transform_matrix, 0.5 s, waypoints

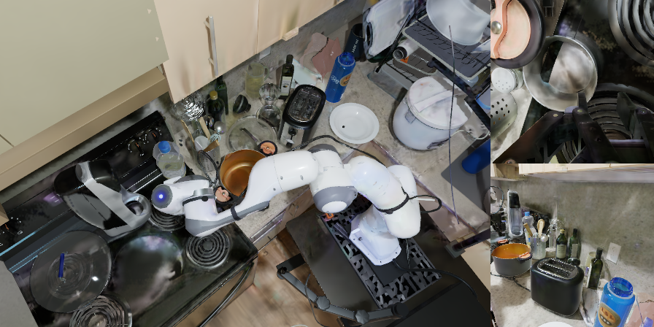R 363 625 103, 15 -24 -96, -52 80 -28, 36. Camera -120 665 1344, 40 -22 -89, -47 -88 1
matrix: -0.838 -0.525 0.149 0.363 -0.546 0.804 -0.236 0.625 0.004 -0.279 -0.960 0.103; gripper: 0.036

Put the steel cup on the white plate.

matrix: -0.782 -0.600 0.168 0.365 -0.623 0.751 -0.219 0.604 0.005 -0.276 -0.961 0.030
